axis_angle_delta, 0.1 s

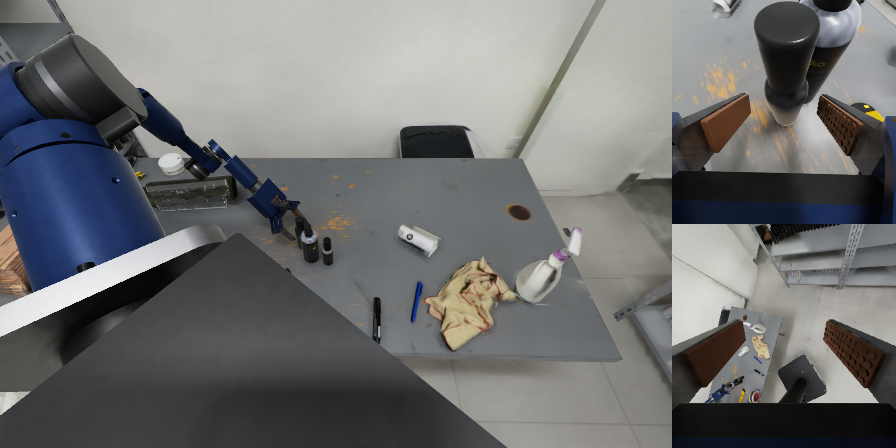R 254 -503 769, 59 2 -81, -51 -76 -39, 75. L 387 526 76, 19 -64 -75, -96 -27 -1, 68. Base. Head 40 52. Camera 6 39 871, 47 41 -78, 65 -76 -1

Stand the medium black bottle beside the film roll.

right position: 0.0 0.0 0.0; rotation: 0.75 0.52 0.40 0.1
left position: 0.1 -0.4 -0.2; rotation: -0.61 0.79 0.08 0.1; gripper: 6.5
base: 0.0 0.0 0.0
head: -0.1 0.0
